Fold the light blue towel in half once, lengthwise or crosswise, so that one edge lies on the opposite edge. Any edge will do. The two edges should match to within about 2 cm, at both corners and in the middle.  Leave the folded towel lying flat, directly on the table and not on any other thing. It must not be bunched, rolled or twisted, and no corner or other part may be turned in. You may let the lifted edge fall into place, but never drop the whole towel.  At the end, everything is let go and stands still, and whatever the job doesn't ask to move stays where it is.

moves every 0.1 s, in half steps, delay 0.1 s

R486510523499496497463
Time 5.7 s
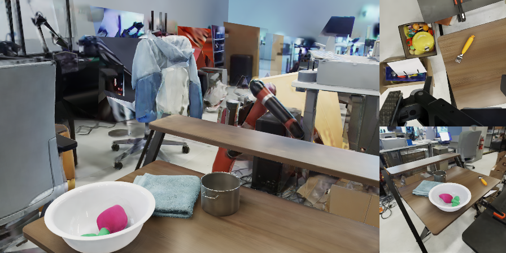C519 R524495321503600497436505576087e424418254

R471520545499494497463
R458532566497490495466
R449540578498490493476
R446544581496490492485
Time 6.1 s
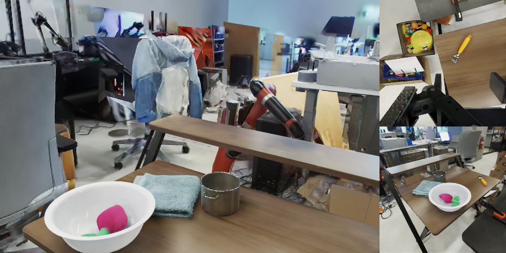C519 R521497327504600496433506574060e424417255

R458534558498492493495
R461532555498492493500
R463534555498492493500
R458538564497492491500
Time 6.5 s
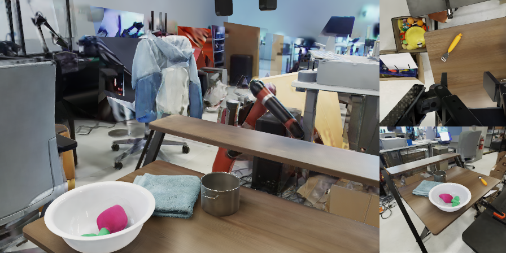C519 R514502338506600495429508570050e424417257

R466532554496494492500
R463534555496492492500
R464536558496492492500
R460538565497490491500
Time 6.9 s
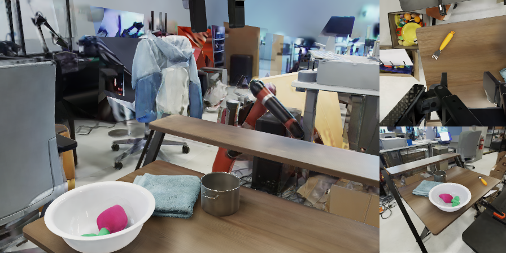C519 R507507347509599494426511566050e426417260

R466532552497492491500
R465534556497492491500
R464536558497492491500
R460540565497490491500
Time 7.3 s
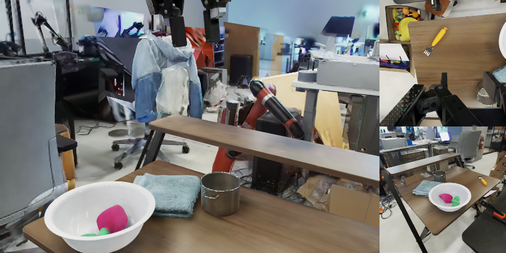C519 R502511356512599493423514562050e427417264

R468534553496492492500
R467536557496492492500
R467536563496492492500
R464536572497490491500
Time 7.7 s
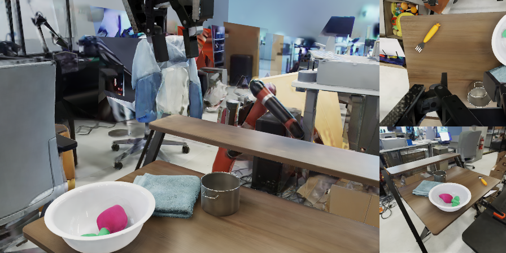C519 R495517364515599492420517558050e429417269

R473528563498492493500
R472530567498492493500
R472534569496490492500
R467538576497490491500
